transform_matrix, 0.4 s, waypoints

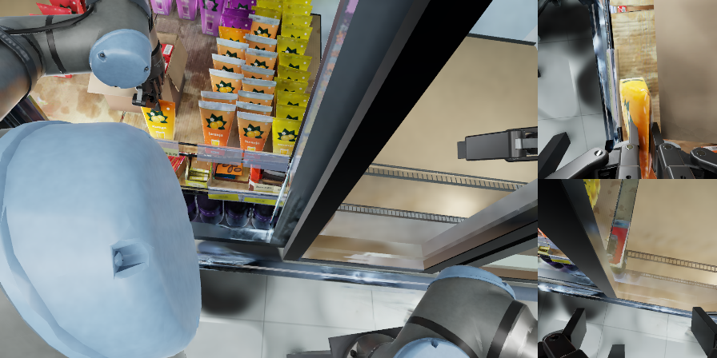R 262 -314 675, 47 -3 -88, -2 -100 2, 87. L 591 148 394, 4 -1 -100, 96 -29 4, 11. Camera 76 35 1007, 44 -16 -88, -14 -98 11
right matrix: 0.881 -0.025 0.472 0.262 -0.014 -1.000 -0.026 -0.314 0.473 0.016 -0.881 0.675; gripper: 0.087
left matrix: 0.290 0.956 0.040 0.591 0.957 -0.290 -0.012 0.148 0.000 0.042 -0.999 0.394; gripper: 0.011

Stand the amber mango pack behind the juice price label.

left matrix: 0.289 0.957 0.001 0.596 0.957 -0.289 -0.004 0.156 -0.004 0.003 -1.000 0.382; gripper: 0.022
